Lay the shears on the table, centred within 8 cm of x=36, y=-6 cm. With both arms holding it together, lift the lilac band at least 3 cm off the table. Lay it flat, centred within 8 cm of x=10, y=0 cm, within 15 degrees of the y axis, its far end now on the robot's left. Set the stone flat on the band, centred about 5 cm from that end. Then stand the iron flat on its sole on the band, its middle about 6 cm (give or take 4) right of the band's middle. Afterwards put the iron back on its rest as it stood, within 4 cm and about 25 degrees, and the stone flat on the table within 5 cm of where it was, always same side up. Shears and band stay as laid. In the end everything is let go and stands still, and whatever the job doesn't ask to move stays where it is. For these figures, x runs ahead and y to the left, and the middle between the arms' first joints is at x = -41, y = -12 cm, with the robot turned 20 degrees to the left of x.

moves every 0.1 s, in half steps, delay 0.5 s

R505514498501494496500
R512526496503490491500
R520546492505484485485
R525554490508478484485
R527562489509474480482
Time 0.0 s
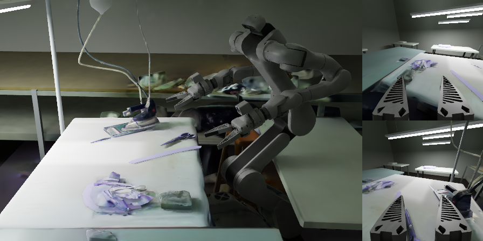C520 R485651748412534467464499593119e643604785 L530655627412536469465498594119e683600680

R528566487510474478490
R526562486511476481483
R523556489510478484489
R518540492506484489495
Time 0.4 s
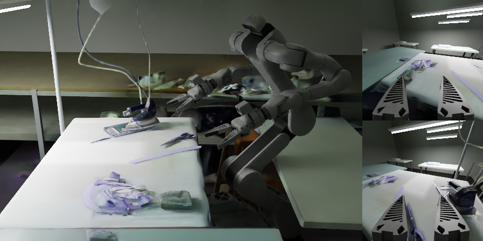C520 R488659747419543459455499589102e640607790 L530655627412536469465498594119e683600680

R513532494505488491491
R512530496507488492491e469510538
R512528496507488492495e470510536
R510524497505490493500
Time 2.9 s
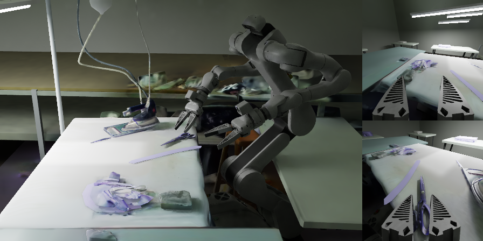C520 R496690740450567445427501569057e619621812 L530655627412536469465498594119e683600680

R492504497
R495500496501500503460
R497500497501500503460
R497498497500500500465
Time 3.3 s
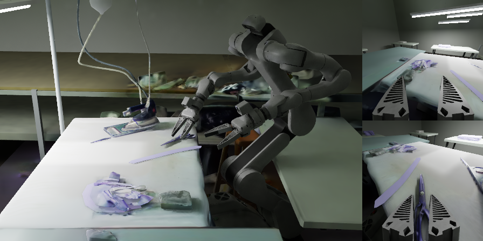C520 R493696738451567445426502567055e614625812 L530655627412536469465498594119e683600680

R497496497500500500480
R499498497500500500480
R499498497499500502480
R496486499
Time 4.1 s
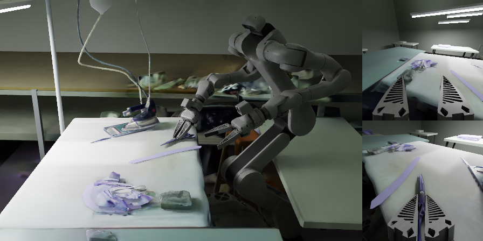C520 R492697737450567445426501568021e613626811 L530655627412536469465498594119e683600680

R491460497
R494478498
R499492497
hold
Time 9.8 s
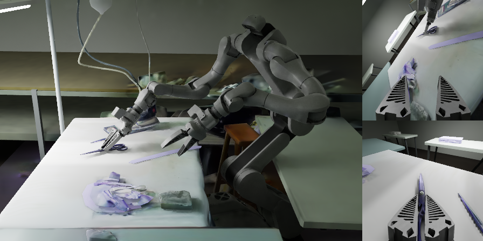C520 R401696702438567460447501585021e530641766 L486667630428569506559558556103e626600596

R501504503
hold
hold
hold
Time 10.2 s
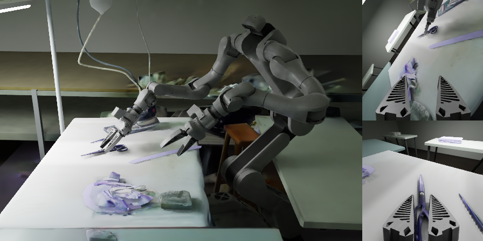C520 R401696701437567460447501585052e530640766 L486667629428569506559558556103e625600596

hold
hold
R511482504501498496500 L494502506497508497494
R522460510504496495500 L485506512494514494494
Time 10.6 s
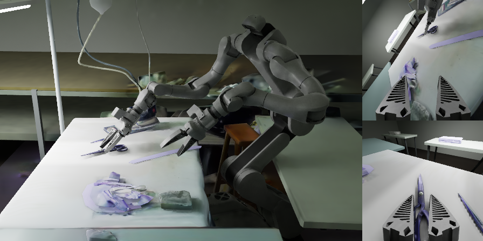C520 R401696702437567460447501585052e529640767 L486667629428569506559558556103e624599596

R537452515508496490500 L477504511490518492494
R554456515510494484500 L469498508488520493500
R555462511510494484500 L467490503489520496500e455496490
R559474508512496483500 L464488504489520496500e455506494
R569486504516496480500 L469500516490520492500
R566490517518496481500e435444568 L465492515489518494500
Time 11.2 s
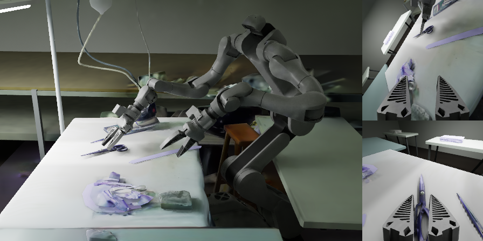C520 R405691703441570461445501584052e527639768 L485670632432573510567556549096e620597594

R572490530521498478500e438442559 L462486512489518496493
R578488532523500478500e446446544 L465492515489520496493
R580486531521500478500e456454527 L465494515489522496500
R582486527520502480500e444420578 L467496516489520496500
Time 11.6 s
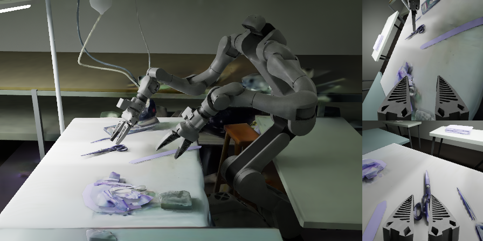C520 R417686701451578462442503581052e522635770 L482673634440579514577554534094e610596593

R580488525517502483500e436388607 L468498518489520496500
R556478539515508488500e439368605 L468498523491520497500
R541470538511512493500e453374583 L470498523489522494494
R536464524507512498500e466388560 L470500523489522494494e443484505
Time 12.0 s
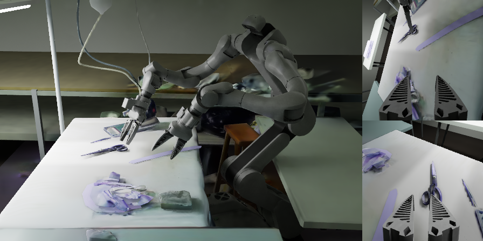C520 R431686703462587469440502580052e514626780 L476674637446583515584552518087e600597592

R535462508502510501500 L468498523489520496500e443476505
R540466500499510502500 L467494520488520498500
R552480502500510500500e484418522 L468494523489522496500
R551478499500510500500 L472500526489522496500
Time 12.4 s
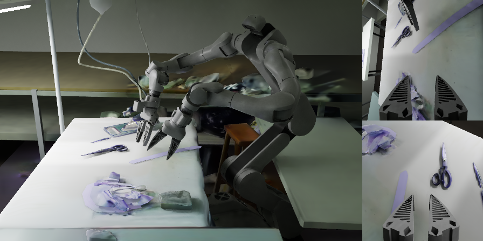C520 R452690706475595479440502580052e506610793 L472676640452587515588548501084e590597593

R546470491499508502500 L473502528489520496493e440472514
R557482495500508500500e485432499 L476504532488520493493e437462516
R558482493499508502500 L465490528488520498500
R557482491497508501500 L468492531488522498500
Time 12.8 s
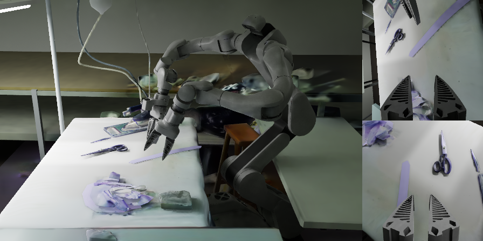C520 R465689709477596485446501584052e501594800 L467678644459590514589543484080e579594595

R565490496501508498500 L477504534489522496500
R566492498501508498500e482444474 L479504535489522494500e440460530
R563490495500506500500 L478506537488522493494e437452533
R564490493500506500500 L466488535488520498494
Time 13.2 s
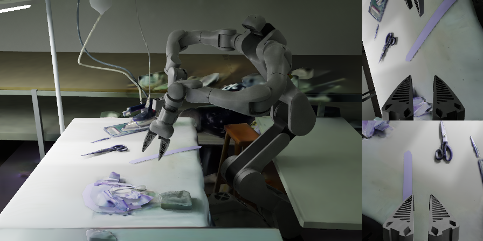C520 R478687710478597487452500588052e499582801 L463680649465593512587537468072e568591599

R571498502501508496500e482464462 L472494543491522497500
R571498502501508496500 L480504544488522493500
R571496498501508498500 L482506544486524493500e439456557
R569502504501506496500e485482452 L484504545489522494500e446450555
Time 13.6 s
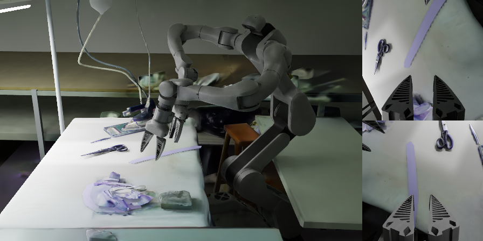C520 R491687710479597489457501590052e497573797 L461683654472596508583528452070e557587605

R560504505501504496500 L470492549488524498493
R542500500501504498500 L474500554484524496493
R533502503e493484466 L486506546489520496500
R519502500e494470468 L488504538491516497500e467464562
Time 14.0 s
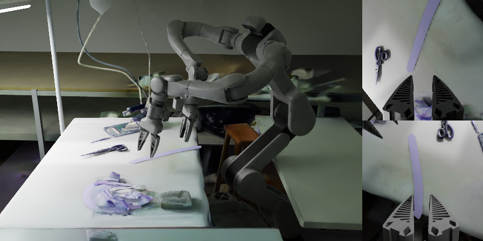C520 R506687711481598492463501593052e494568791 L458686661478598502576519438066e547581614

R501496496 L488506532491514497500e469460563
R497496497 L478490537494514500500
Re499468478 L486496533496512501500
Re499464472 L494504528496510499500
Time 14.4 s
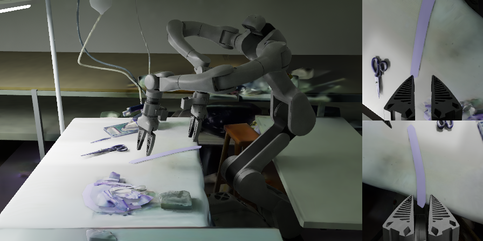C520 R515688713483598494467500594052e492566784 L453686669480598497566511426058e537575626

R496496494 L498502516498506499500e489474536
L497502514498504499496e490468535
L486488516497504501500
Re501480485 L490496522497506501500
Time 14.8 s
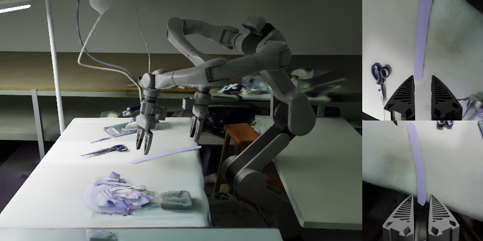C520 R516688713483598494467500594052e491563780 L452687673482598492560505420058e532570636

Re501480485 L499504521498506499500
L498504516496506499500e493486536
L498502510e495486530
L495492515
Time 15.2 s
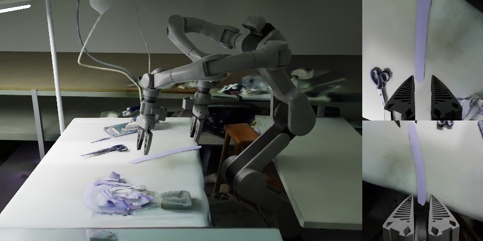C520 R515687712482598493466500594052e491560778 L451687675482598490557502418054e531567642

L498498512
L500502511
L503502510
L503502510
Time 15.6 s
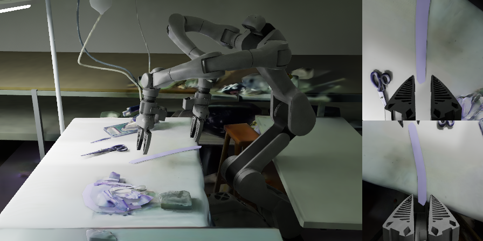C520 R516687712482598493466500594052e491558777 L450688676483598488554499416054e530566646

L502502507
hold
hold
hold
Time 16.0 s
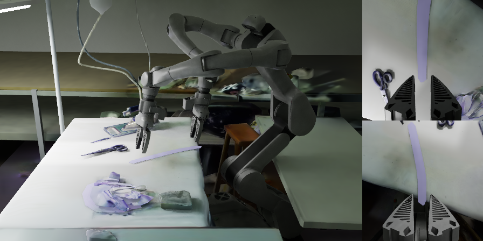C520 R516687712482598493466500594052e491558776 L450688677482598488554499416054e529565648

hold
R500516500 L502516501
R500530500 L504532501
R501524498 L503524499
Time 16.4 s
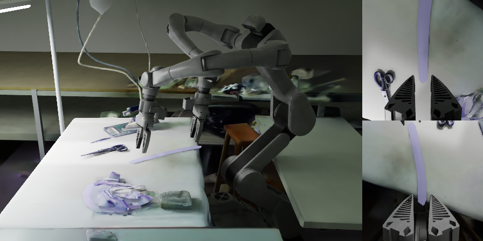C520 R516687712482598493466500594052e491558776 L450688678482598489554500416054e529566648

R503522499 L499520497
R501524498 L497520497e499500515
R501524498 L499522497e498500516
R501520496 L496510501
R501518496 L496508501
R501516498 L496510499
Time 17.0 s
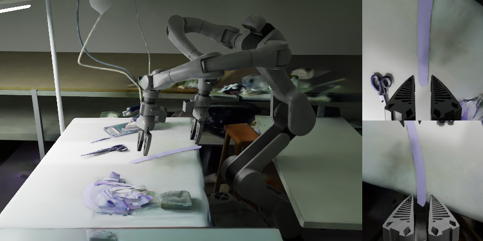C520 R516692713482598493466500594052e491560774 L451692678483598489554500416054e529568649

R501514498 L498512499
R501512498 L499510497
R501512498 L499510497
R501510498 L497510497e500496513
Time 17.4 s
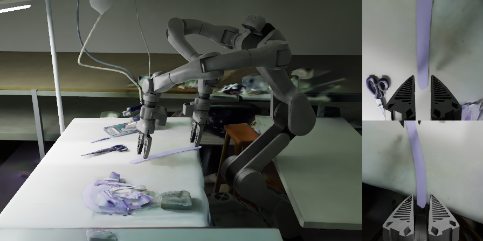C520 R516695712482598493466500594052e490563773 L451696678483598489554500416054e529569651

R499508496 L499506497e500494513
R499504496 L496496501
L496496501
hold
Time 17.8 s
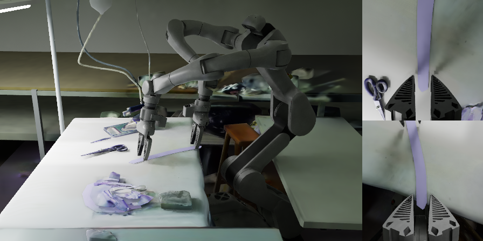C520 R516697713482598493466500594052e490564772 L451698678483598489554500416054e529570652

hold
R501504498 L500500500
R501506498
R500504500
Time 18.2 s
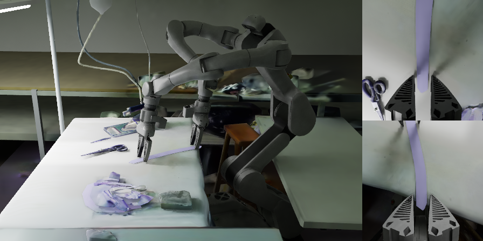C520 R516698713482598494466500594052e490565772 L451699678483598489554500416054e528569653

hold
R500502500500500500473 L500502500500498500471
R500502500500500500473 L500502500500498500471
R500502500500500500488 L500500500500500500488
R499500502500500500493 L501500498500500500491
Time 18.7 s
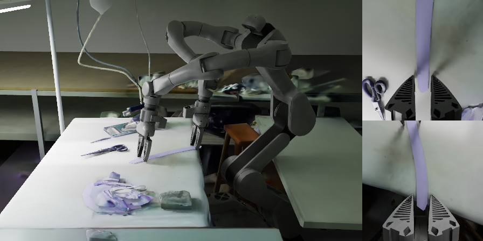C520 R516699712482598493466500594052e490566772 L451699678483598489554500416054e528569653

R499500502500500500493 L500502500500500500491
R500500500500500500493 L500502500500500500491
hold
hold
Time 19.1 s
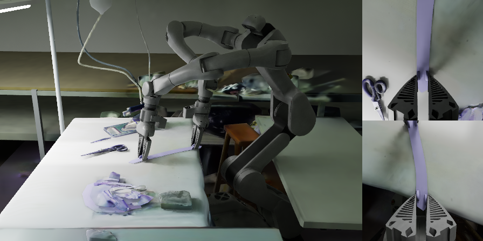C520 R516699712482598493466501594033e490566772 L451699678482598489554500416035e528569653

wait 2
R496482499500500500506 L504482501500500500506
R492466497 L506466502
R484432503499492502500 L506432494500494500500
R479408512500486500500 L504406484500486500500
R463408521500476500500 L500406466500474500500
R451418525499468502500 L500418453499466502500
R441438521499464504500 L503444450499464502500e511452487
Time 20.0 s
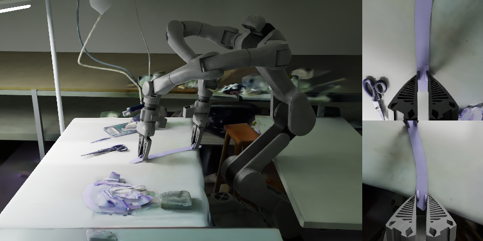C520 R515696712483598493466501594033e491562775 L452697678483598489554500416035e529567652

R436454519499464504500 L504460453500464500500e510458497
R436470517499466502500 L502468454499464502500
R436478517499466502500 L507478456497464501500
R435486515499464502500 L514490454498464499500
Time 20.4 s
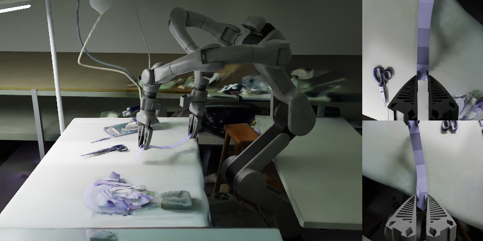C520 R511681716485598491451501587033e496548785 L453681673485598487567500426035e530558647

R436490513502464501500 L517494457500464500500
R432498512502466501500e500518517 L519500460500462500500e504482508
R432502512502466501500e495528515 L520502463500462500500e502482513
R439516505501466498500 L508502465497464501500
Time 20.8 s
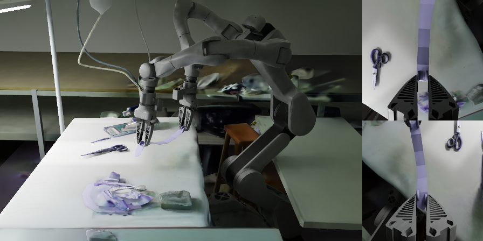C520 R499676719487598486431501572033e502538795 L454675665488598483583501445035e532552645

R438524501501466498500 L514514467497464501500
R446540502503470499500 L520538473500468500500
R453552502503474499500 L519552481500472500500
R463552502503478499500e478546486 L518552485501476498500e491528514
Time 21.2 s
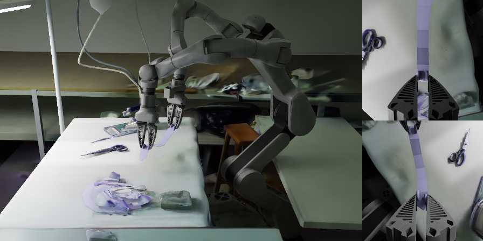C520 R486675721490598483414501552033e503538797 L459676657494598481595500468035e532551644

R479548505500488500500e485544499 L511548498501486498500e491526520
R494548517501494498500 L504540508500494500500
R499542515 L505538510500496500500
R497532509 L506534506500496500500
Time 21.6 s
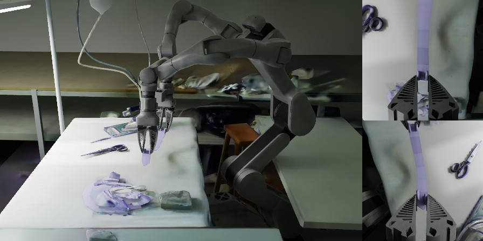C520 R474682721495598481405501531033e500544796 L461682651497598479600501490035e531553645

R499526508500498500500 L504526506
R499520508 L505520504
R501514509 L503514503
R501512509 L502512505
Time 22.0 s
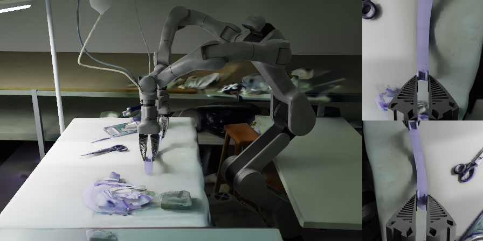C520 R470690722496598481403500524033e498550795 L463690651499598479600500497035e530559648

R501510509e502516511 L501510503500498500500e498502516
R502510507e502518511 L501510503e498502516
R502510507 L494504506
R501510509 L498506506
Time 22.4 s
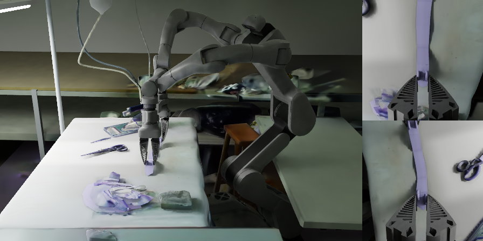C520 R470694724496598481403500523033e497553795 L463694652499598479600500498035e529562649

R498504506500500500528 L501506504500500500526
R497502501500500500528 L501502503500500500526
R500500500500500500518 L500500500500500500516
hold
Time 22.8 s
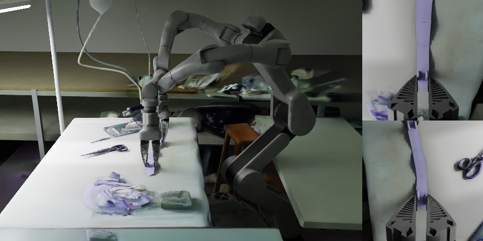C520 R471696725496598481403501523033e497555797 L463696653499598479600500499035e529563651

hold
hold
hold
hold
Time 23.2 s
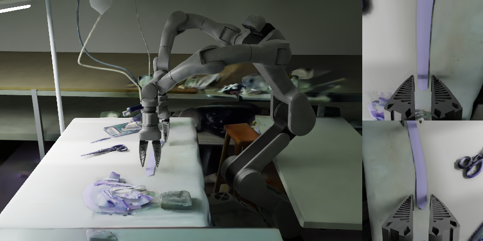C520 R470697726496598481403501523059e498556797 L463697653499598479600501499059e529563651

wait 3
R497484501502502501500 L503476499504496499500
R499468504502504501500 L503452497506494500500
R495450507503508503500 L507424486511486500525
R495444509502510505500 L514408473513478500525
R491434512504512506500 L515426452512470502523
R490426516506514506500 L518452443510466502511
R486430522508516507500e517476519 L522478438508462503515
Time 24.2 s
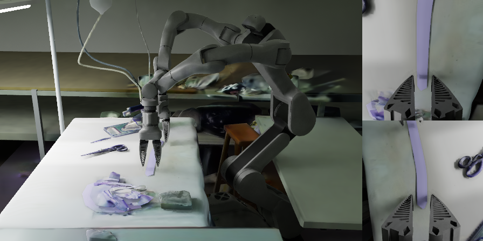C520 R471694726496598482403501524059e498554798 L464693653500598482600500501059e530559648

R482436527508520507500e517482519 L522490438507462505511
R485448537508522507500 L523498436508464503515
R481448536507522509500 L523500436508464503511
R480456537510522508500 L524502439505462504515
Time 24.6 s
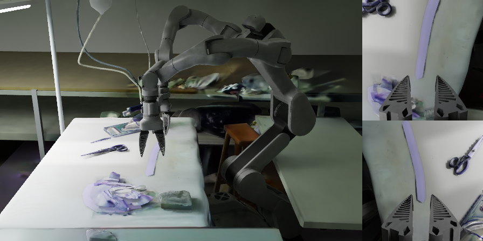C520 R470683729492599486406497533059e501548800 L468680646503599490598499520091e534551637

R478462539510520508500 L527504437505462504511
R474468542510520508500 L527504437506462502506
R474468542511522506500 L528504436506462502500
R472470541511522506500 L527504437505462504500e541516445
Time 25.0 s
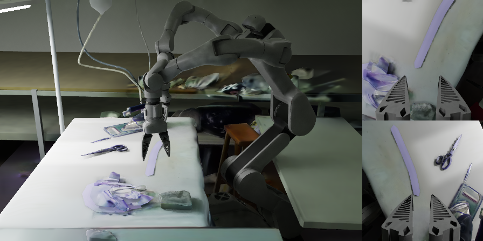C520 R467672735485599493412489546059e504544802 L472679634502600496590500544110e540549626

R472470541512522507500 L528504436504464506500e546518444
R474470542512522507500 L534510436505462504500
R473470539511522506500e500492494 L529508436505462504500
R471470540511522506500e499498497 L529506436504462506500
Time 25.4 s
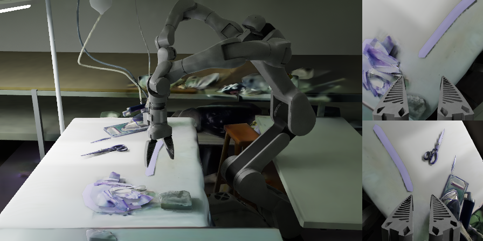C520 R463666743480598502420482558059e505539802 L477679622500600500575500566119e546550616

R476474542511522504500 L530506434502462505500
R477478545511520504500 L533508433503464503500e541508470
R474478548511520504500 L530508434502464505500
R471478551511520504500 L523502432500462506500
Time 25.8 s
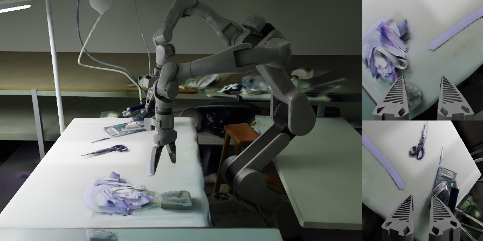C520 R458660751477596514431474568059e506535799 L482680610495600503556500583119e555553607

R471482551509518503500 L526504439501466504500
R480488537508512503500 L524508458501478503500
R486492527506508502500 L517504464501482503500e518492492
R489494524504508501500 L513502469501482503500e514488497
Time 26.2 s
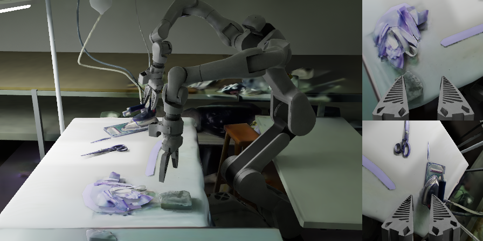C520 R454656760478594524443467575059e506534798 L487681598490599504533500595119e563556600

R490496522504508499500 L500490464498482506500
R493498519503506499500e500490489 L499494472498486506500
R496500516e501490492 L503498480499490502500
R495496509502502501500 L503502486499494502500
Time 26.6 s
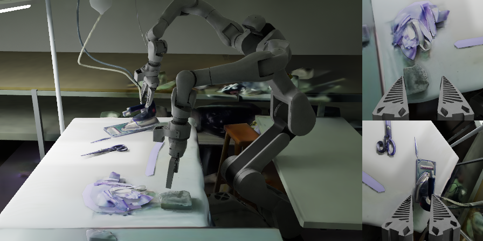C520 R449653768478592532450462578059e505532796 L493683590488599503515499599119e569557596

R490494509 L502500488499494502500
R491496512502504501500 L503500491501494503500e499484504
R493498512 L501500492501494503500e496482505
R496498511502504501500 L484484486498496506500
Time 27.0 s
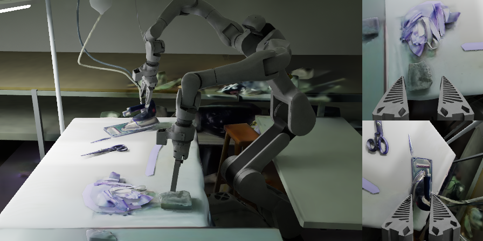C520 R448653772480592534453460579059e505532795 L493681585486599501505500600119e572556595

R498500512 L489490490499496504500
R497500508 L498498493
L498498495
L497500497
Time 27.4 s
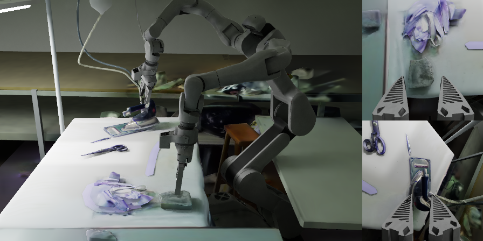C520 R446652773479591535455459579059e505531794 L495683583485599501501499600119e572555595

L496500499
L496498499
hold
hold
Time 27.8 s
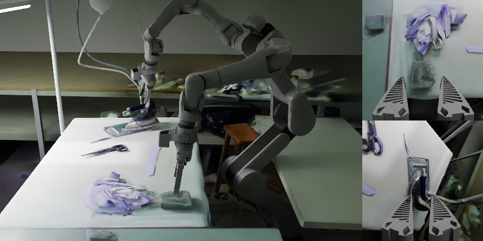C520 R446652774479591536456459580059e505532795 L494682582484599500499500600119e573554595

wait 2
R495516509 L500518500
R491532518500496500500 L500536500
R487548525500494500500 L504550501501502498500
R487560525 L508556501499504497500
R490558522e487552523 L508554503
R491550518498500499500e489552524 L508550503
R497538514 L506538500501504498500
R499526508 L507528498
